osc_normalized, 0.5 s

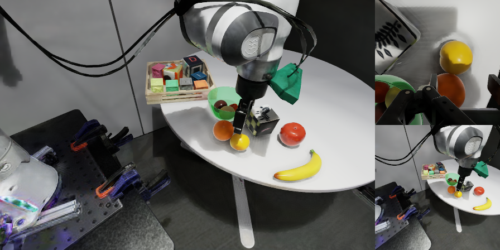R 536 -203 104, 0 -2 -100, -94 -35 0, 69. Camera 155 -388 493, 47 53 -71, 75 -66 0

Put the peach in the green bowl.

[-0.012, -0.031, -0.091, 0.000, 0.000, 0.000, -0.54]
